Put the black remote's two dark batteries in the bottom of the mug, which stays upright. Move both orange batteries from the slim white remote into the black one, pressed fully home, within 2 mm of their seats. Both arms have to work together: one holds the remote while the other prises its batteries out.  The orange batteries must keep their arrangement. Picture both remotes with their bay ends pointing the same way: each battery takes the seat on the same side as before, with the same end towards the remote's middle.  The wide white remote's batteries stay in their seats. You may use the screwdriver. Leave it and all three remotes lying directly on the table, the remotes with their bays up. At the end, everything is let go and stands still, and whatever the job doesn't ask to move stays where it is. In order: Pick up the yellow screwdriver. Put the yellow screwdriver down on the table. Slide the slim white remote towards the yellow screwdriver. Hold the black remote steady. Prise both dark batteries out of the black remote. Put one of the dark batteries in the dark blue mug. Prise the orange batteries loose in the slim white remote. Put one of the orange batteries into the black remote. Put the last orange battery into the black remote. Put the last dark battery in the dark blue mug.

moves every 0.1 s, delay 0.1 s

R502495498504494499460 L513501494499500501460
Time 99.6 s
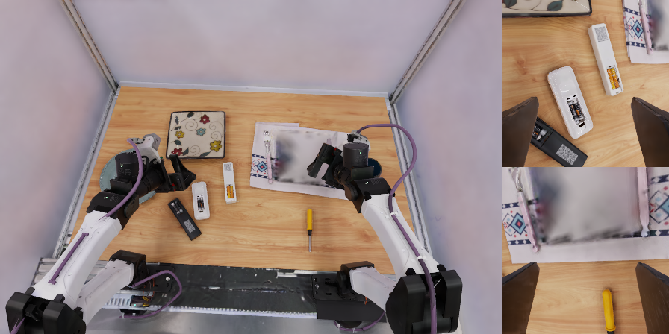C562 R557699354490571570591534478092 L450695349544554571587454482091

R504489495508487497460 L526501488498500503460
R505485494510483496466 L538503483497500504460
R505479497513482496492 L538504484496497504473
R502479499513482496495 L534503489497493504478
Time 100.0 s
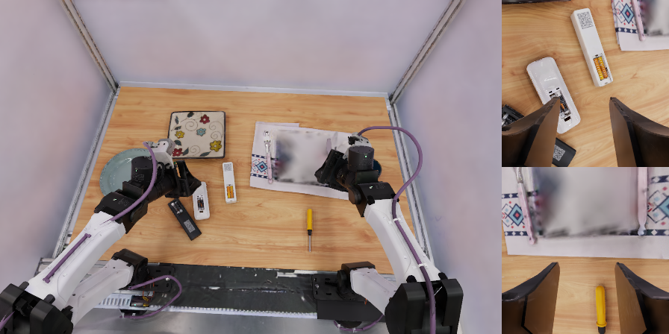C562 R558698352485569571593533487048 L460696343547557567587456476043

R499486500510485497500 L521498497499491503490
R499486500510485497500 L523497500499490503500
R500485500511485496500 L527493500500491502500
R502482500513484496500 L536492498500492502500
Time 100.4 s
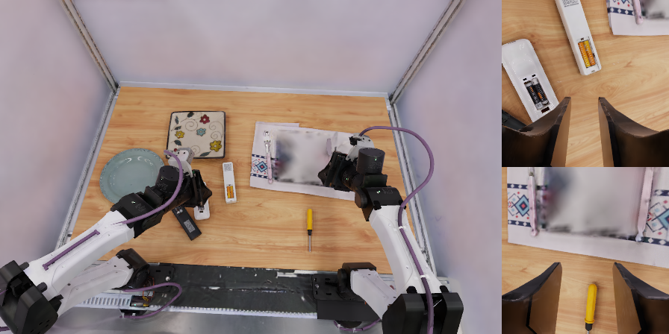C562 R559696351478565573595532501046 L469700338543563565589460479027

R501483501512487497500 L529491499501493501500
R500483501512486497500 L527493501501492501500
R500483500512485497500 L529495500500492502500
R501482499512483496500 L538492497501493501500
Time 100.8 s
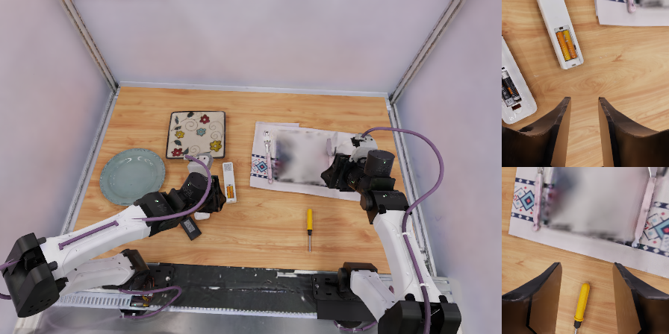C562 R560693350471560574595529513046 L480702334539567563591464481027

R500484499511486497500 L532492498501494500500
R499483498511485497500 L529494498501493501500
R498482497511484497500 L530495499500493501500
R500481496512483496500 L539496497500493502500
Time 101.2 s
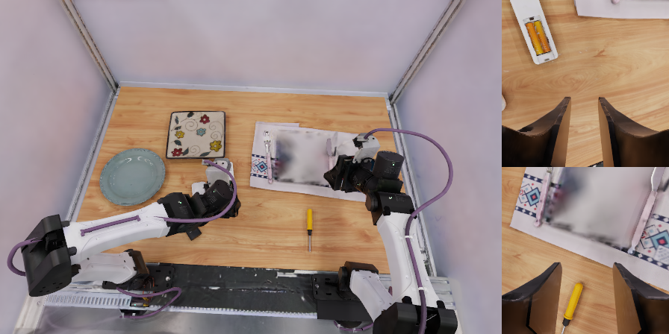C562 R562690349465556575593525525046 L490703331537569562593467482027

R499483497511485497500 L532496497500495502500
R498481497511485497500 L530498496500494502500
R498479497512484497500 L530498497500494503500
R499477496513483497500 L538499495500495503500
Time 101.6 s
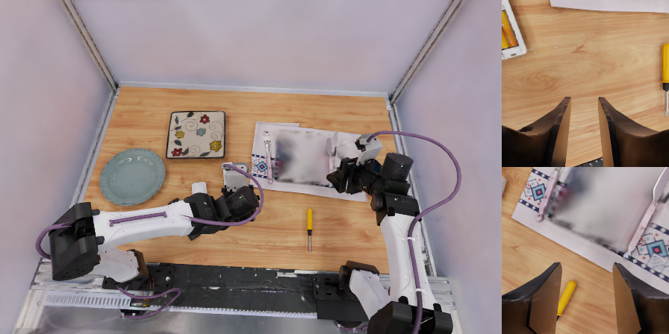C562 R563689348457552574590521537046 L502705328534572561594469484027

R499477497512485497500 L530499495500496503500
R498475497512484497500 L528501495500495503500
R498475497512483497500 L529501496500495504500
R499475496512482497500 L538502494500495504500
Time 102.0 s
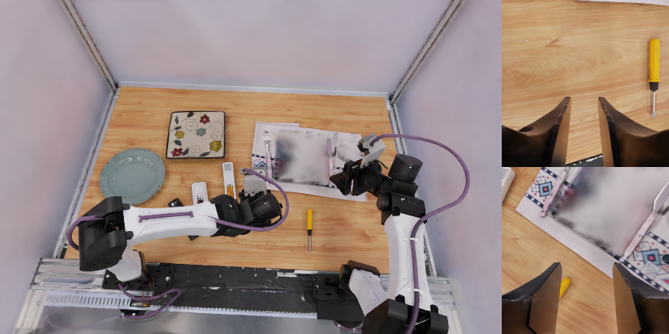C562 R564686347451548573586516548046 L513707325531574559595472485027

R498480497510485497500 L529502495500496503500
R497481495510484498500 L526504494500496504500
R497481494511483498500 L526504495500496505500
R499479495512483498500 L537504494500496505500
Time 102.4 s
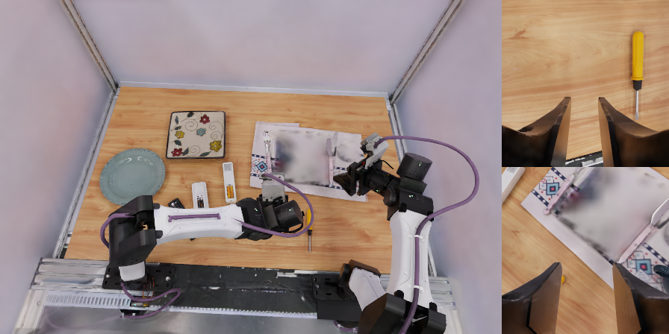C562 R565683346444544570580509559046 L524710321528577558596474487027

R498481495510485498500 L528505495500496505500
R495484496508488499500 L524508494499496506500
R494487496505492500500 L520508495500496506500
R494489498504494501500 L525506496500497505500
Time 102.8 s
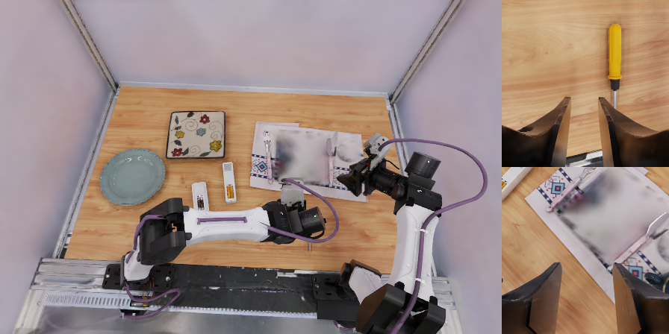C562 R566680345438542566574503567046 L535713318526579556597477488027

R496489499504496501500 L522507494500497505500
R496488500504497502500 L511505496501497505500
R497488500503497502500 L507504498501497505500
R497489500503497501500 L504504500501497505500
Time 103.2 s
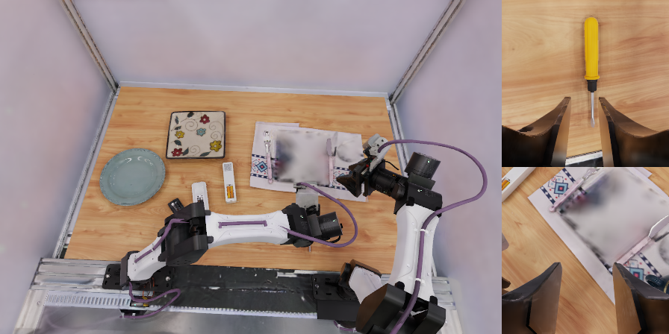C562 R565680344436541565572503569046 L544717316523581554597479489027

R498492500 L506503501501498504500
R499498500 L504504500501498504500
L502504499501498504500
R500502500 L504503498501498503500
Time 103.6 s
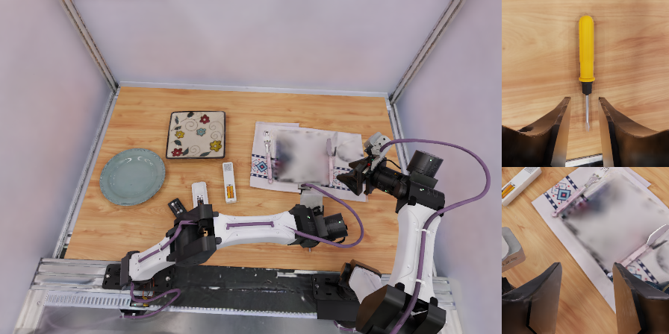C562 R564677345435539565571501571046 L546719316521582554598481490027

L505503498502499502500
L504502499502499502500
L502501499502499502500
L501498501502498502500
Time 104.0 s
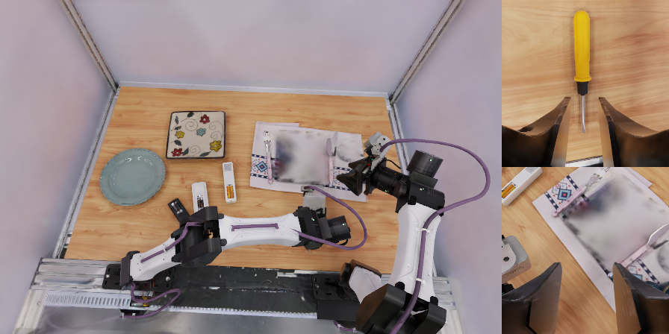C562 R564677345434539565571501571046 L548721315520582553598482490027

L499496501502498502500
L498496501
L498497501
L498498501
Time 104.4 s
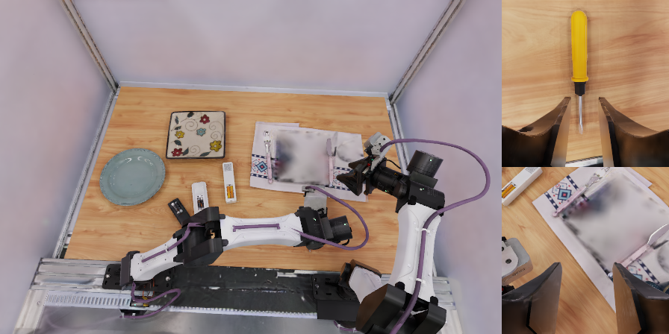C562 R564677345434539565571501571046 L549721315520582553598483491027

L498497501
L497499501
L498499502
L500499502
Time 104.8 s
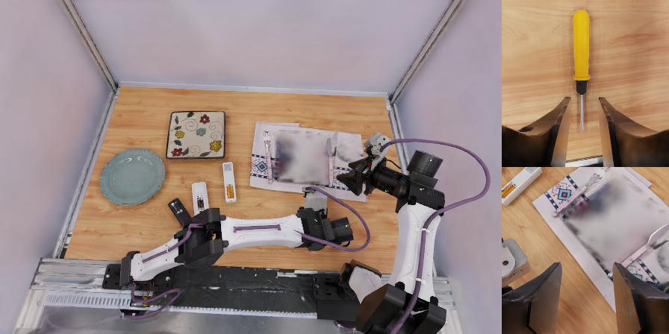C562 R564677345434539565571501571046 L548721315518582555598484491027

L501499502
hold
hold
hold
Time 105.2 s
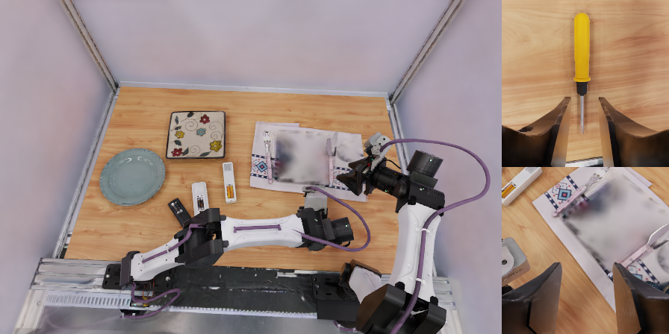C562 R564677345434539565571501571046 L548720315518581555598484491027

L500507496
L500513491
L500513492
L500518490
L499519491
L499520492
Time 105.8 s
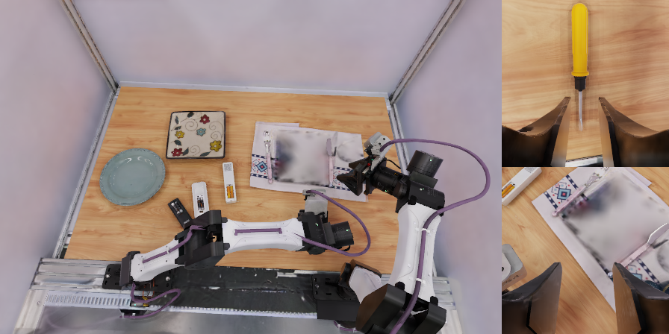C562 R564677345435539565571501571046 L549722313518581555598484491027

L498518494
L499517496
L499515497
L499516497
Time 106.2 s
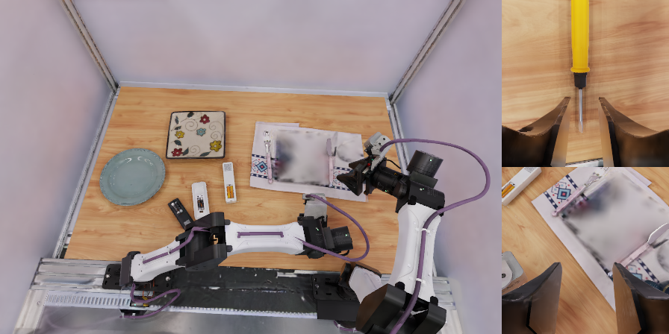C562 R564677345435539565571501570046 L549725312518581555598484491027

L499518497
L499518496
L498516496
L497512497
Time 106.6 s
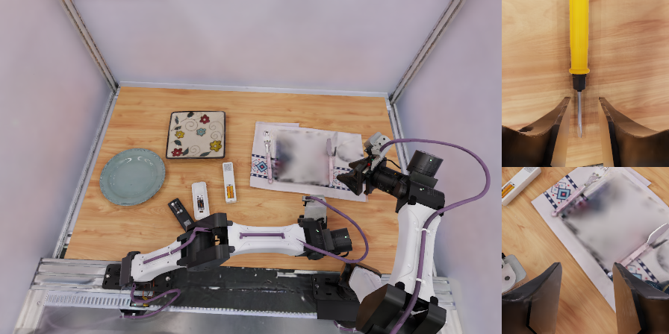C562 R564677345435539565571501570046 L549728311518581555598484492027

L497509498
L497508498
L497508499
L497508498
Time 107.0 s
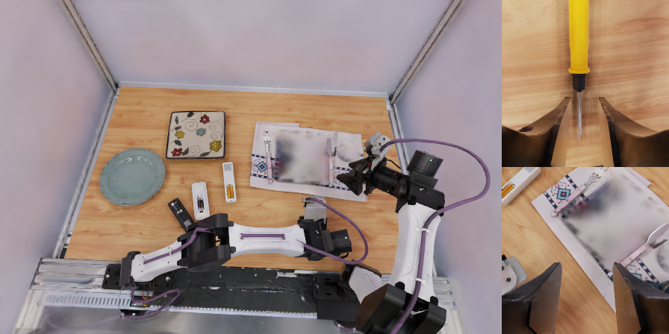C562 R564677345435539565571501570046 L549729311518581555598484492027

L497506498
L499503499
hold
L500501499499499500474
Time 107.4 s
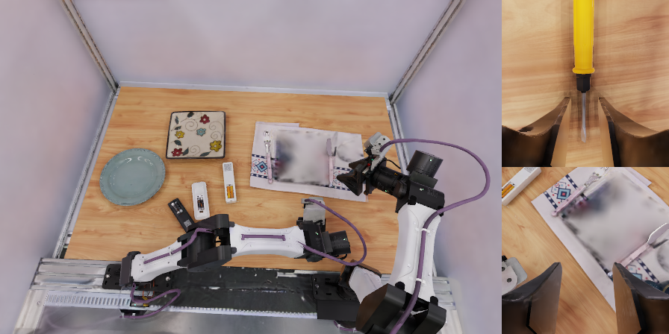C562 R564677345435539565571501570046 L549730311518581556598485491027

L499501499499499500474
L499501499499500500485
hold
hold
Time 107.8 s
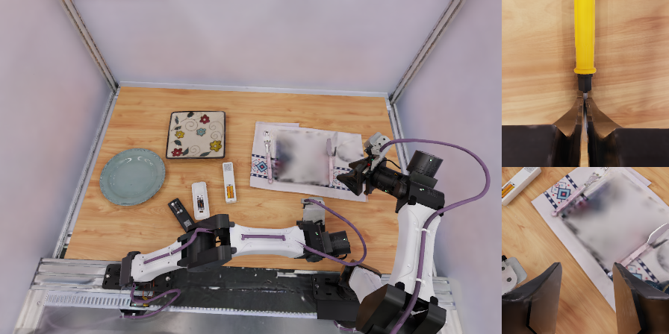C562 R564677345435539565571501570046 L549730311518581556598484492003

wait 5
L499491499
L499481499
L490471504499504499498
L482460508500507497498
L482459508500507496498
L488457512502513492498
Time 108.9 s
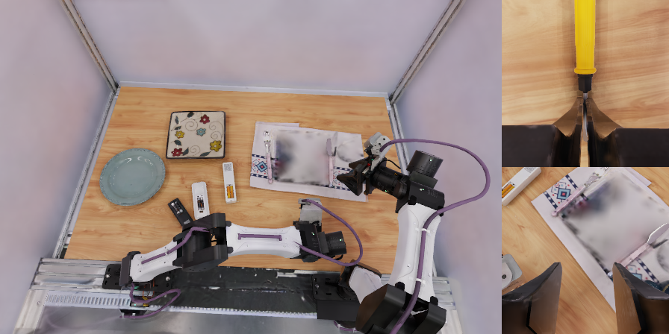C562 R564677345435539565571501570046 L543729310516583554599488489003

L498459517503518486498
R495503494503496499500 L495467517504523485498
R489505489506491498500 L498466517505526483498
R483507485508486497500 L506462517505528480498
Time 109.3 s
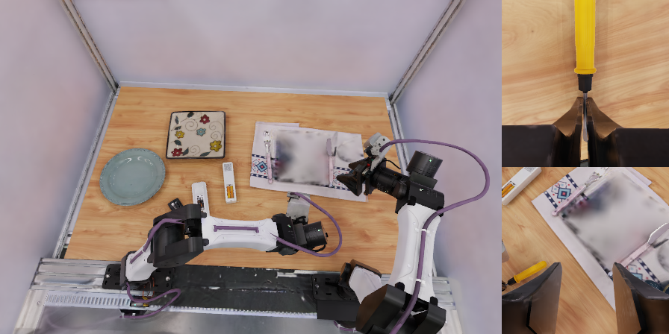C562 R564678344435539565571501571046 L534725312526583550595486474003

R479505483510483497500 L509461517506530479498
R476506481510481498500 L509461516506530479498
R473507479510480498500 L507462516506531479498
R472507478511479499500 L506463515507531479498
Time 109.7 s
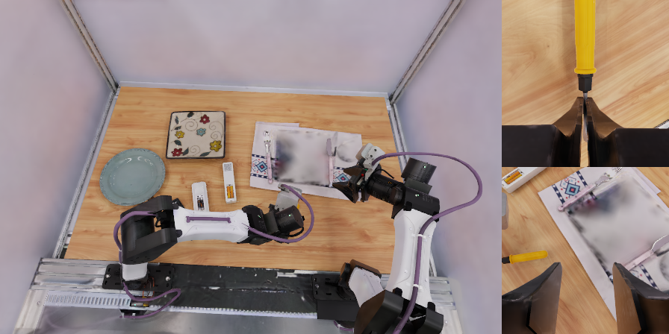C562 R561681340429538560562491578046 L528723315546579540584476452003

R472506479511479499500 L506463514507531479498
R472506479511479499500 L505463513507532479498
R473506479511480499500 L505463512507532479498
R472506479510480499500 L503463511508533479498
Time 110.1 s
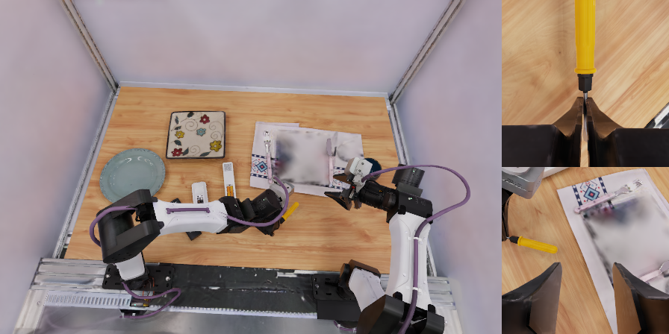C562 R554684336422536551547481586046 L522721319562574527567468433003

R473506479510480499500 L501464510508533479498
R473506480510480499500 L499465509508534479498
R473507480510480500500 L498465509508534478498
R473507480509481500500 L496466508508534478498
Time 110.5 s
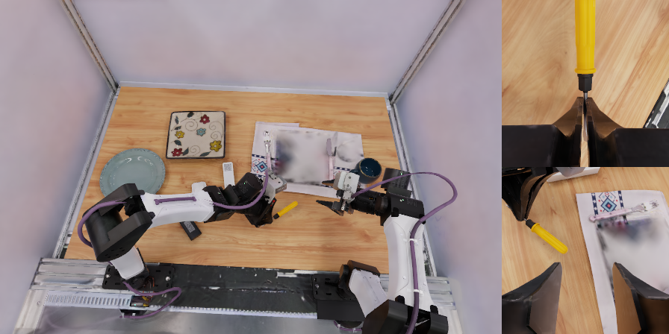C562 R547687331415536540530470591046 L517719323574567509544462419003

R473506481510481500500 L495467506508535479498
R473506482510481500500 L493468505509535479498
R474506484510482500500 L491472504508535480498
R481503490508487501500 L497475502507527483498
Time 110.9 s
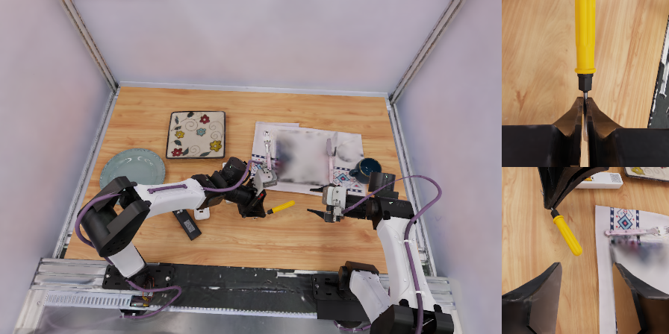C562 R540691326411536527512462592046 L512716326582556490516460410003

R483502493507488501500 L498477503506526485498
R485501495507489501500 L499477503505524485498
R484503494507488500500 L498477506504523486498
R487504495504491501500 L498479506503517487498
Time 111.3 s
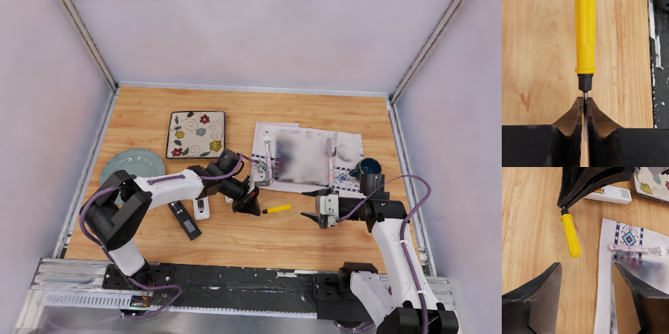C562 R536692324409536519501455589046 L509715326583550474494462408003

R489504497503492500500 L498482502503516489498
R490504498503493500500 L498482501502515489498
R489505498503493500500 L499482504502515489498
R489506498503493500500 L498483507502515488498
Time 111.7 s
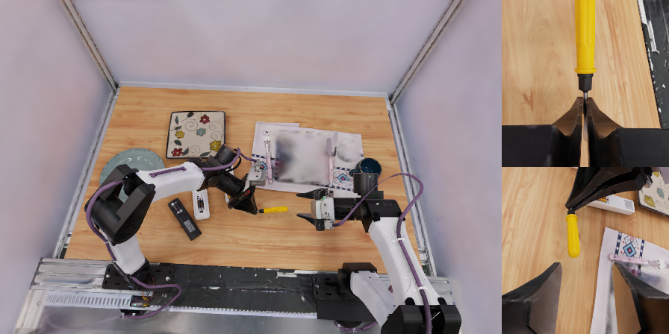C562 R533693324408535514495451587046 L506715327581547465481464409003

R490507498503493499500 L497483506502515488498
R493505499501495499500 L499483503501512489498
R496504499501496499500 L501482501500508490498
R498503499 L503481500499505491498
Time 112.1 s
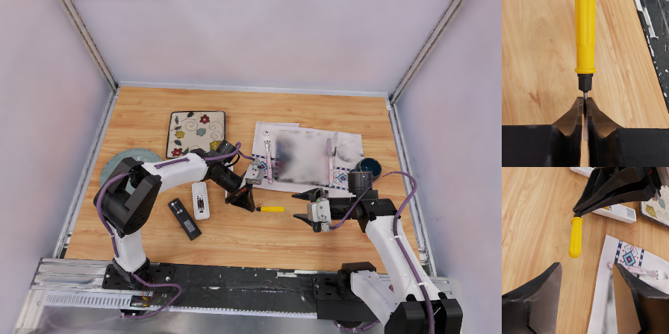C562 R530694323407535511490448585046 L504715328578545457470467410003

R498503499 L505480502499504491498
R498502499 L506480504499503492498
R498502498 L507480505499502492498
R499502499 L506483505499502493498
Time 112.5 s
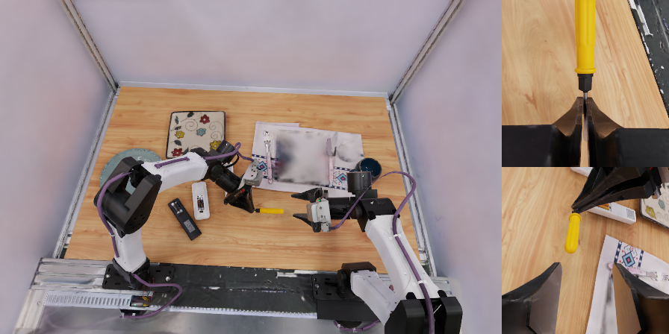C562 R530694324407535510489448585046 L504714328578544455467468411003

L504489502499501495498
L502494500499501497498
L501498499
R500498499
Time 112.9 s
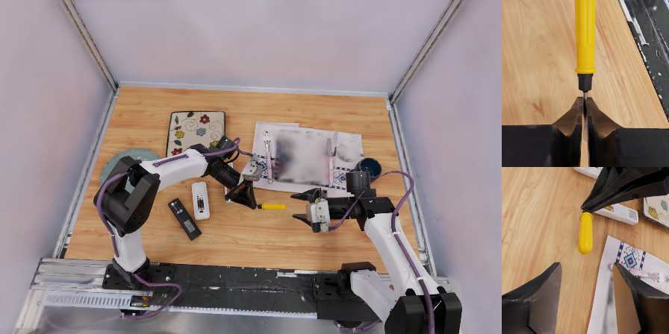C562 R530695323407536509488448585046 L506710329580539454464469412003

R500498500
R499498500
R499497501
R499497501
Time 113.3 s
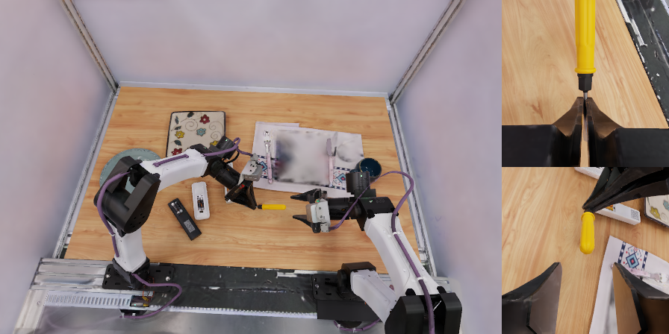C562 R530695323407536508488449585046 L506710329580538454464469412003

R500497502
R500498501
R500498501
hold
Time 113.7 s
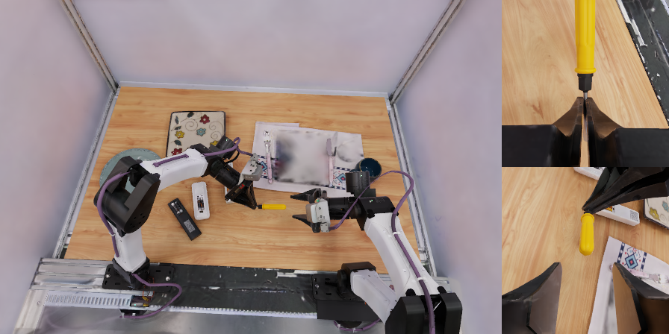C562 R529695323407536508488449585046 L506710329580538454464469412003

hold
hold
hold
hold
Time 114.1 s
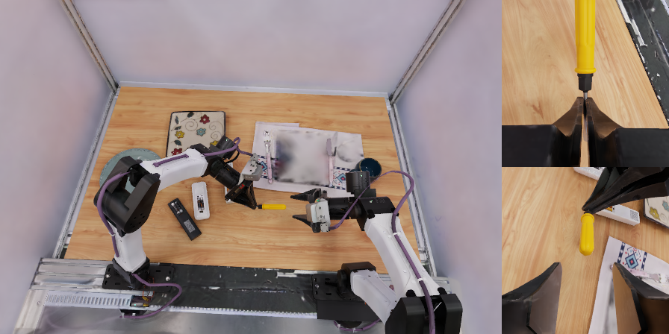C562 R530695323407536508488449585046 L506710329580538454464469412003

R492505503
R483510504500501501500
R475515505
R473521506498502501500
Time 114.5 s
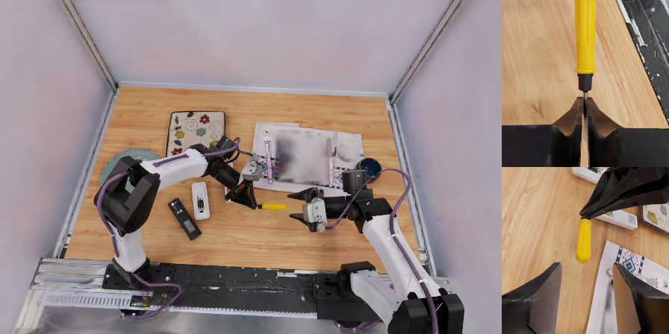C562 R526695323407536507486448584046 L506710329580538454464469412003

R472521512498504501500
R472520515499505501500
R482516513499505501500
R484513513501506501500
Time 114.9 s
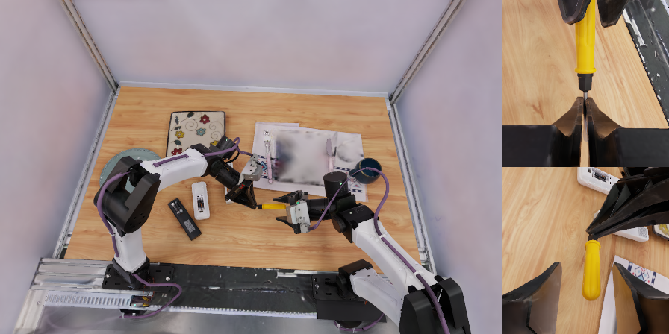C562 R517701323407535505485450585046 L506710329580538454464469412003

R486511512501505501500
R484514508500503501500
R489514507500503500500
R492512506500504500500
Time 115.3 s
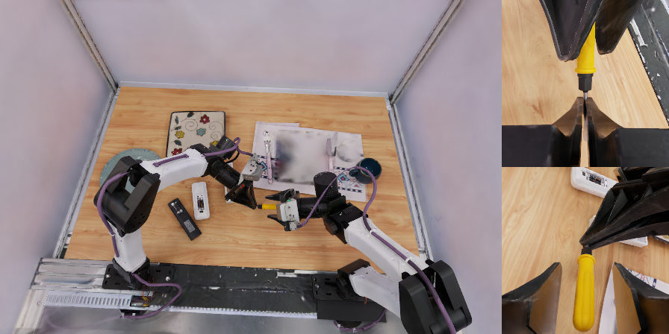C562 R512703326406534507488450585046 L506710329580538454464469412003

R493511505501503500500
R493512503
R494514503
R494513502
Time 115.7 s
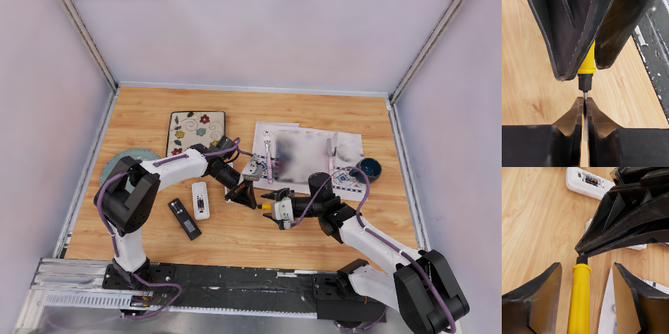C562 R509704327406534508489449585046 L506710329580539454464469412003

R494513502
R496512502
R499511501
R500508500 L501499499
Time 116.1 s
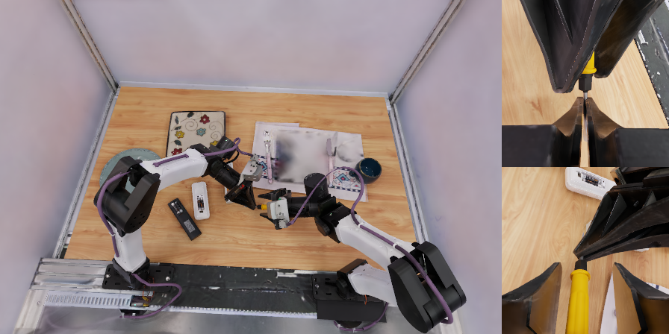C562 R507706328406534509489450586046 L505711329579540454465468412003

R500507499 L502498499
R501507498 L502498499
R501507498 L502498499
R501507498 L502498499
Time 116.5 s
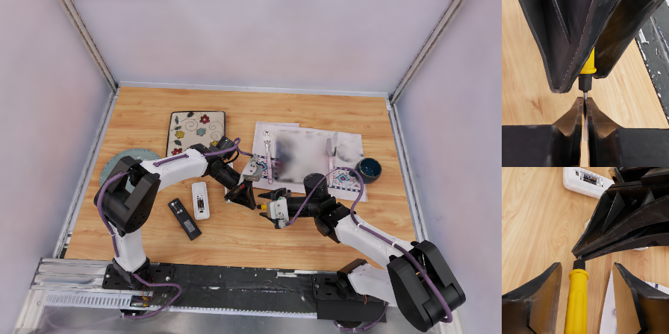C562 R507706329406534510490449585046 L505711329579540454465468412003

R500506498 L502497499
R501506497 L502497499
R501505497498500500460 L502496499
R501504497498500500460 L501496499
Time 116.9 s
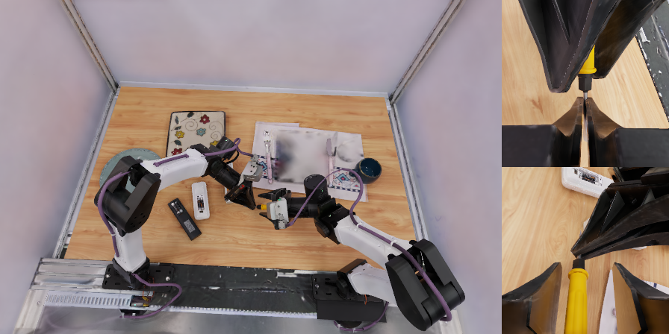C562 R507707329406534511491448585039 L505712329579541455466468412003

R500503497498499500467 L502496500
R499498500500499500483 L502496498
R499498500500499500483 L502496498
R499498500500500500483 L502496498
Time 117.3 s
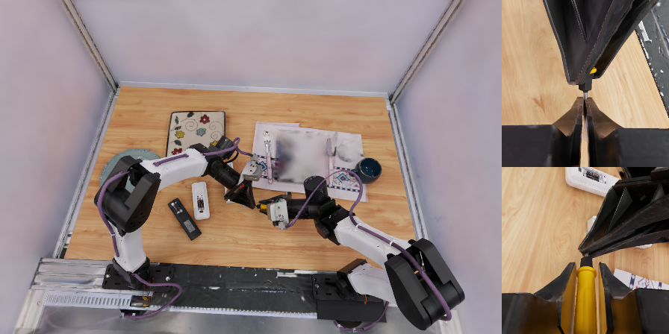C562 R507708328407534510491449585017 L505712330579541455466469411003

R499498500 L502496498
R499498500 L501496498
L501496498
R499498500 L501496498
L501496498
R499498500 L501496499
R499498500 L501496499
R499498501 L501496499
R499498501 L501496499
R500498501 L502496499
R500498501 L502496499
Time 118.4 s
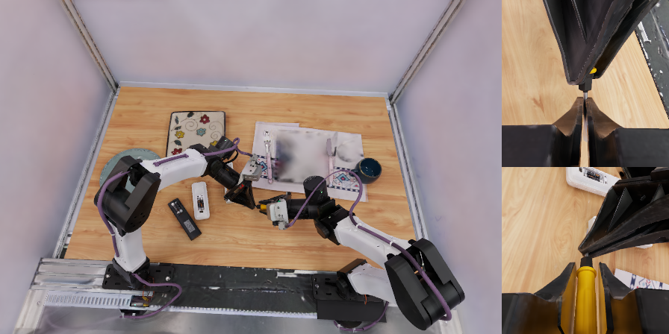C562 R507708328407535510491449586017 L505712330580540455466468411003

R500498501 L502496499
R500498501 L502496499
L501497499500501498528
L501497499500500498528
L500499500500500500523
R501497504 L494512503501497508500
R501497505 L492520504500496512500
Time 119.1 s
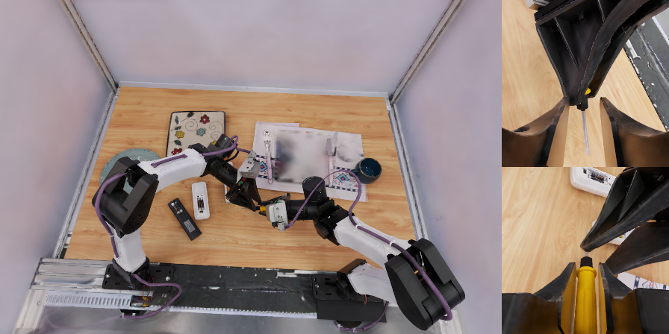C562 R507708327407535509489450586017 L507705328582529451459472413030

R501497505 L491522505501496513500
R501497504 L492521505501496512500
R508493502500502500490 L484513514501493514500
R515489500499503500490 L477505524500490515500
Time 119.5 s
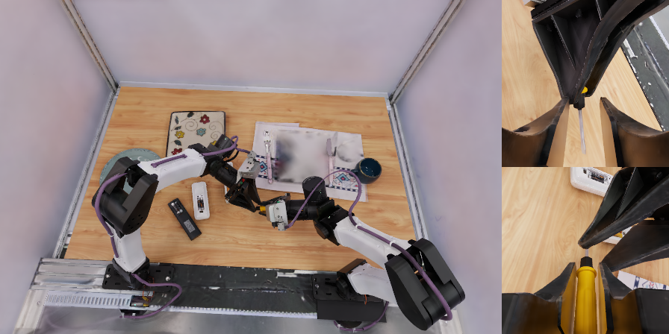C562 R507708327407535509489450586017 L506706328582531451460469414030

R518488499496506498490 L476502529499485517500
R516489496494508496490 L477501531498481519500
R513495493491508494490 L479505527497479521500
R514501494488511492490 L481503525496478521500
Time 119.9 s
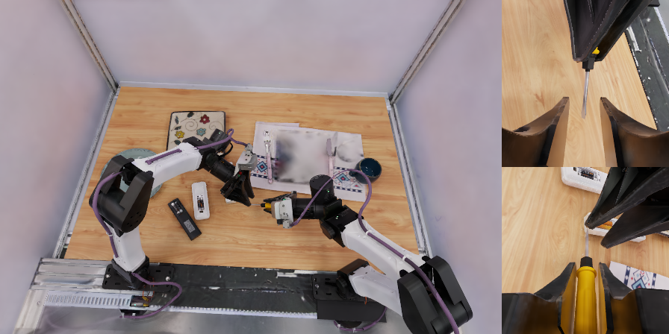C562 R511703327407535514494451587017 L502706333582538458473461412030

R515503495487512492490 L481503528497476521532
R516503495487513491490 L481505531496475522532
R515502494488513491490 L481506532496474522523
R515502494488513491490 L482506534497474522500
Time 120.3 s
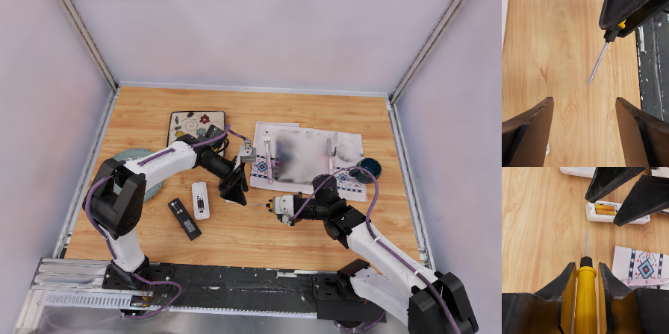C562 R514702327411542520501459591017 L499706337581549468496451413061

R514502493488513492490 L482505535498474521500
R515502494488513492490 L481505535498474521500
R515502493488513492490 L481506535498473522500
R515500494489513491490 L480507535497473522500
